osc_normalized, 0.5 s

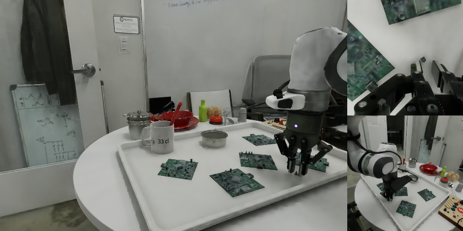R 392 -21 26, 0 0 -100, -99 -10 0, 18. Camera 129 497 305, 84 -47 -25, -49 -87 -2

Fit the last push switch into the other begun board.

[-0.001, -0.002, 0.001, 0.000, 0.000, 0.000, 0.60]
